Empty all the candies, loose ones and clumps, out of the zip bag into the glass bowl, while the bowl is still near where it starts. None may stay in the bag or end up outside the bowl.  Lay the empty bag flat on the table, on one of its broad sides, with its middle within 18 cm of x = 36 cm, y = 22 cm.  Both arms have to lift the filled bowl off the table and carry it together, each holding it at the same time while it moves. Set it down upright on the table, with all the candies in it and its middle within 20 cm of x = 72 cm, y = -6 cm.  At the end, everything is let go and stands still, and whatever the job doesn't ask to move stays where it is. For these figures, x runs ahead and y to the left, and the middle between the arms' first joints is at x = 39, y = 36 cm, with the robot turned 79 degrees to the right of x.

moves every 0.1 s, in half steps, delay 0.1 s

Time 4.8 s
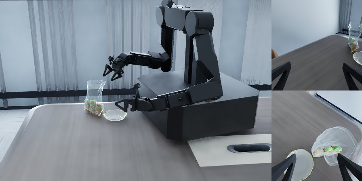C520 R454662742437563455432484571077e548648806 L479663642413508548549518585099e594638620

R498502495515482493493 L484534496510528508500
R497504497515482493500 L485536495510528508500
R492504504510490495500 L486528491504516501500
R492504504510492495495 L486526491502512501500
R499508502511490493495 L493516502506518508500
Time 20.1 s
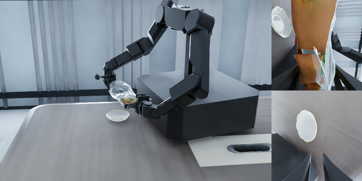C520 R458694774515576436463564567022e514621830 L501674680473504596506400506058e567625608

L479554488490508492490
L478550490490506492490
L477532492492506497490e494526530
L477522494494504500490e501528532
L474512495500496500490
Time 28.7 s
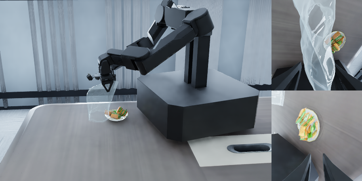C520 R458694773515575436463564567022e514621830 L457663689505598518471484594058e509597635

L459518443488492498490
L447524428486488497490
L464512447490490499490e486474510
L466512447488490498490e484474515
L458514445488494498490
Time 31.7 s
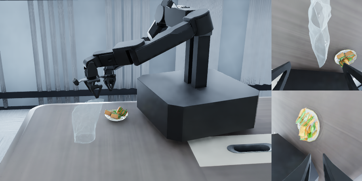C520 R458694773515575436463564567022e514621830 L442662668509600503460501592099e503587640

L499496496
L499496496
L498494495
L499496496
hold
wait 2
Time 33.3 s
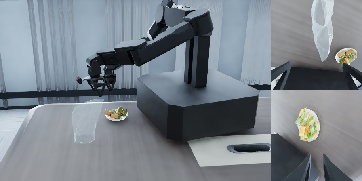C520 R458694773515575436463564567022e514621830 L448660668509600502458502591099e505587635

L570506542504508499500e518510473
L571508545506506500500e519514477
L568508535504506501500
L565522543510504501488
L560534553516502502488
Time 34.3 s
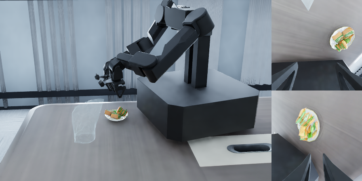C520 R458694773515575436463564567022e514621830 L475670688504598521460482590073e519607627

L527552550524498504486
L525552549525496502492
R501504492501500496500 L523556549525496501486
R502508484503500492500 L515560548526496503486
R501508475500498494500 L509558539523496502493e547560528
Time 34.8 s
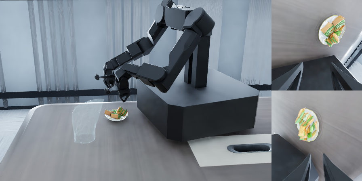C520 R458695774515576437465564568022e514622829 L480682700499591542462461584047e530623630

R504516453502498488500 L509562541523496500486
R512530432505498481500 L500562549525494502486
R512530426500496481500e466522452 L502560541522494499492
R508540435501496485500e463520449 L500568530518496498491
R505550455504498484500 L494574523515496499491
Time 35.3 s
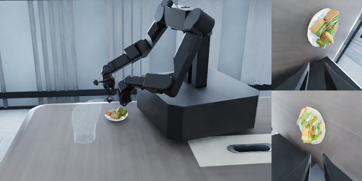C520 R459699763525576440471566570022e509625822 L481695711495580560464442573026e539634636

R509556458504500484500 L491576518511494498495
R510542467504500489500 L500556513506496496500
R508536484 L499548502502496494500
R501536496 L492540499
R502538494 L492542499
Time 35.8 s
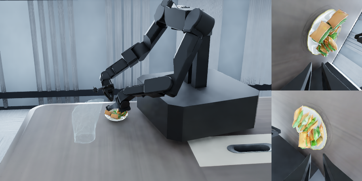C520 R460707758531575441475566571022e504628814 L479707714494575566464436568018e539637642

R507534487 L491532501
R504528489 L492526499
R503524491e482500479 L493522502
R501520490e483498481 L495520502
R505518493 L495518502
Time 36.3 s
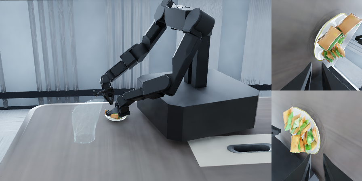C520 R460713757531575442476565572022e501629809 L478714713494574566462437568018e537638646

R501518492 L493518502
R505518487 L493516502
R505512485 L493510502
R504508489 L491502501
R503506491 L490498503
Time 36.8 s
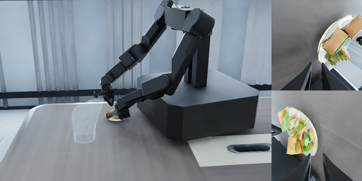C520 R460716758531575442477566572022e499629807 L478717713495574567461437567018e536638649

R502504488 L490496505
R502504488 L490496505
R502504488 L490496505
R502502488 L495498502
R502502494
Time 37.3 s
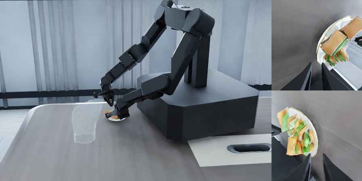C520 R460716757532575442476566571022e499630806 L477717714494574567461437567018e536638649

hold
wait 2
R502506494500498500500 L501508504503500499500
R502512488502496501500 L502514511
R503522480506492500500 L503524522506498496500
R504524476506492500500 L504526531508498494500
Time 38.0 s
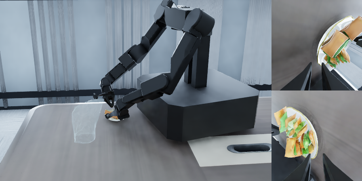C520 R460718755533576444474565572022e498630804 L477719715495574568462436567018e535638651

R504522478505494498500 L503528527507496492500
R507520487 L502524518505496493500
R506520496 L499520508
R507516498 L497514508
R507514498 L497510509
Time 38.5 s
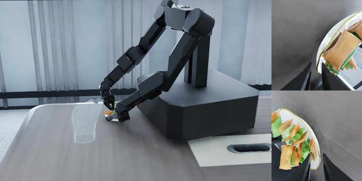C520 R461723750536577447471563572022e495631796 L478724720497571570460435565018e531638660

R504510495 L496508511
R504510495 L495508509
R506512496 L497508509
R504510499 L497506508
R504506501 L499502504
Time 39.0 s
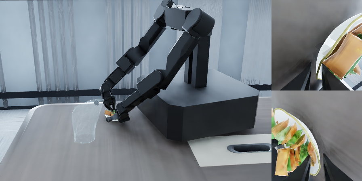C520 R462725749536577447471563572022e494632793 L478727723497571570460435564018e529637665

R501502504
R501500504502498501478 L496498501502498501482
R501500504502498501478 L496498501502500501482
R502504507502500501484 L498500499501498498494
R504504508503500499484
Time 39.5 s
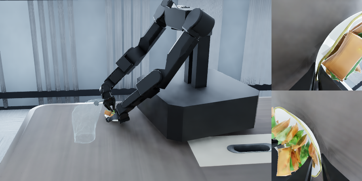C520 R462725748536577447470563572016e494632792 L478727723497571570460434564005e528636666

R504504508503500499484
R504502508
R502502507
hold
R501502504
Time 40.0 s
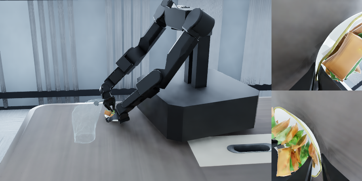C520 R462726748536577447471563572016e493632792 L478727723497571571460434564005e528636666

R502502505
R502502505
R501502503
hold
R501502503
R503502503
hold
hold
R499500502500500500514
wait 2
R496494494497502501491
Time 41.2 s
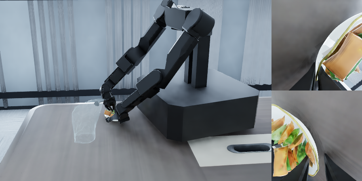C520 R463726749536578449471562573028e493632792 L477727723496571571459434563005e528636666

R496494492497502501490
R498496495497500501493
R501500504
R501500504
R501500504
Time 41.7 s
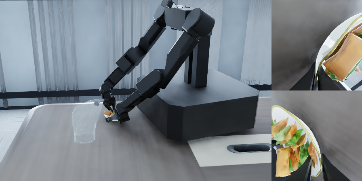C520 R463726748536578449470562572018e494632792 L477727723496571571459434563005e528636666

R493488513
R489476519
R488480517
R492490506
R497496497
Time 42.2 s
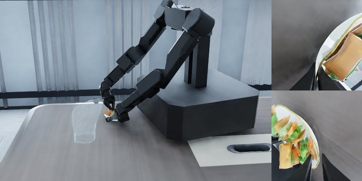C520 R461723751536578449470562573018e494631796 L477726723496570571459434563005e528636666

R497496497
R497496497
R496496499
R496498499
R499498497
hold
R498498499497500501516
R501500498497500501516
R501502498500500500509
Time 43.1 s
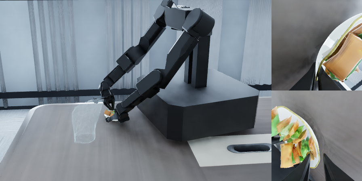C520 R461723751536578448470562572028e494631796 L477726723496570571459434563005e528636666

R503502497
hold
R503502497
R501498503
R498496506
R493494513
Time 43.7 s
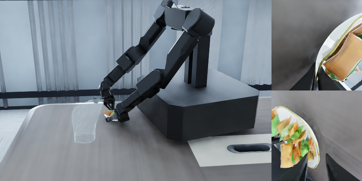C520 R461723751536578448470562573033e494631797 L477726723496570571459434563005e528636666

R493494514
R490494511
R491494507
R490494503500502500475
R491496501500502500475
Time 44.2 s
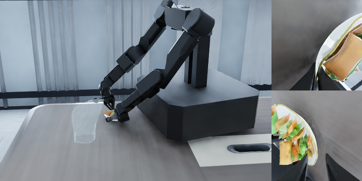C520 R461722753536578449470562572027e494631797 L477726723496570571459434563005e528636666

R491496501499502502487
R491496501
R493496502
R494496500
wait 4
R501504496
R502508494
R505512491
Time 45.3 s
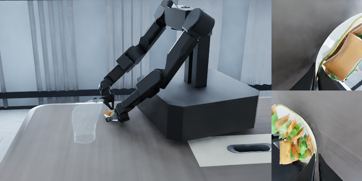C520 R461722753536578448470562572006e494630797 L477726723496570571459434563005e528636666

R508516488
R507518486
R510520484
R512520485
R520516486
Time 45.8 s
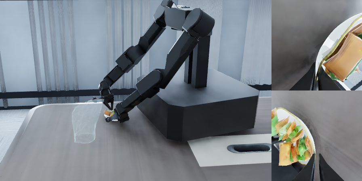C520 R459723753534577446471563572008e493630796 L477726723496571571459434563005e528636666

R521516484501496496492
R519512483501496496492
R520516486504496495500
R521512484501494496500
R514508486
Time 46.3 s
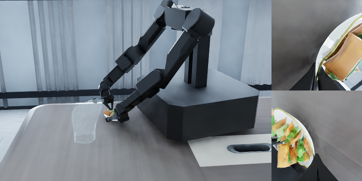C520 R460724753534578448471562573000e493630795 L477726723496571571459434563005e528636666

R507502487
R507502487
R506500489
R503500491
R501500490
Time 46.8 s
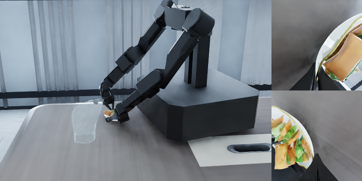C520 R461725752535578448472562573000e493631794 L477726723496571571459434563005e528636666

R501498490
R503500492
R500498494
R498498493
R498498493
R500498494
R502500494
R500498494
R500498494
R500498494
R498498493
R499498496
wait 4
R491484507
R484468520
R484472522 L499498504
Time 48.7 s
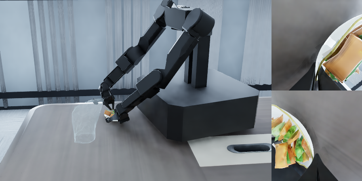C520 R461724752537578449471562573000e493631794 L477727722496571570459435563005e528636666

R481482523498504506500 L501498504
R486490521501506503516 L501498504
R485488518501506503516 L501498504
R484486515499504504515 L499498504
R486486510 L498498506
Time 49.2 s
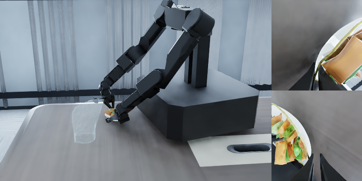C520 R461722753537578450471561574012e495631797 L477727722496571571459435563006e528636666

R487488508 L499498504
R487488508 L498498506
R487488508 L499498504
R487488508 L499498504
R487488508 L499498504
R487488508 L499498504
R487488508 L499498504
R487488508 L499498504
R487488508 L499498504
R487488508 L499498504
R487488508 L497498503
R487488508 L497498503
R487488508 L498498506
R487488508 L500498506
R488496504 L500498506
R491502501 L500498506
R494508504 L499498504
R493508508 L496498505
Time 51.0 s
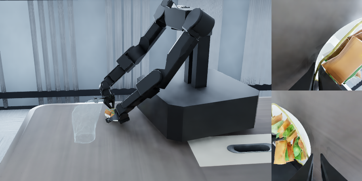C520 R461723753536578449470562573013e495631797 L478727722497571570459435564006e528636666

R488504510 L495496507
R486504514 L497496508
R485504518 L499496510
R486504521 L497496508
R484504526504504499500 L497496508
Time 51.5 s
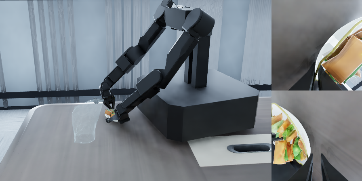C520 R461724753537577447470563571015e493630794 L478727722497571570459435564005e528636666

R483502530504504499500 L497496508
R480496533507506498500 L497496508
R479492539506508500500 L498496506
R481490536504506501500 L499498504
R483492534
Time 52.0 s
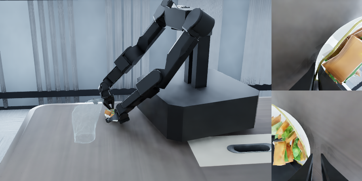C520 R461724753538577448470563572015e490630791 L477727722496571570459435564005e528636666

R483492534503506503500
R482494532503506503500
R482492532
R482494532504506501500
R481494529504506501500
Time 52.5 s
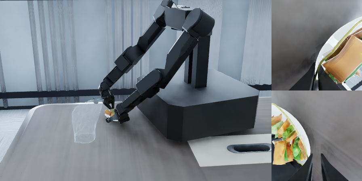C520 R461724754538577448469563571015e491630792 L478727723497571570459435564005e528636667

R482494526504506501500
R487496519 L501500496
R499502515 L502502494
R506504508 L501502492
R506504506 L498500493
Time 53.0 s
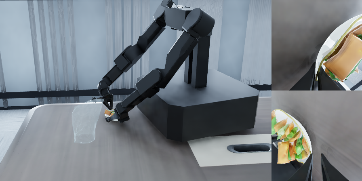C520 R458723756536578448470562572015e490629793 L477726724497571571459435563004e528636667

R504504506 L500502494
R505502504
R505504504
R504502501
R504502501
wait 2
R504502501
hold
R504502501
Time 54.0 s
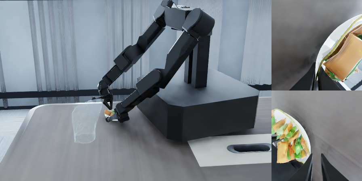C520 R458723756535578448470562573015e490628793 L477726724496571571459434563004e528636667

R504502501
R504502501
hold
hold
hold
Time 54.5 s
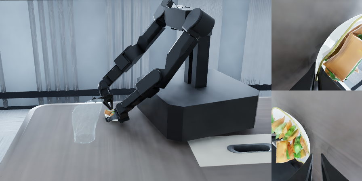C520 R458723757536578448471562573015e491629794 L477726724496571571459434563004e528636667

hold
R499492496
R501486492
R504482484
R504484478
R502490475495498502500
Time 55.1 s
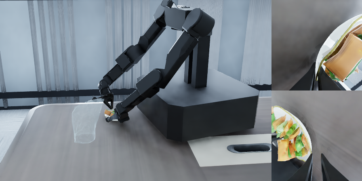C520 R459722756536579450471561574015e493629798 L477726724496571571459434563004e528636667

R501498479
R503508486
R505512485
R508514484
R506510477
